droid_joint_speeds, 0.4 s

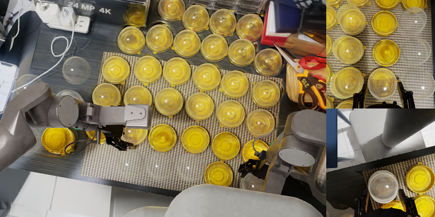R joints 54 56 -97 -121 -23 -4 71, 164 -147 29, -24 9 -97, 34 94 0, 64. L joints -10 65 47 -115 -6 24 -49, 262 160 29, 0 -50 -87, -100 0 0, 64. Camera 93 69 1116, 20 1 -98, 6 -100 0

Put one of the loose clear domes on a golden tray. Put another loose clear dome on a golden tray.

[0.07, 0.04, 0.05, -0.11, 0.11, 0.07, 0.09, 0.07, -0.04, 0.11, -0.08, -0.11, -0.11, 0.05, -0.08, 0.07]
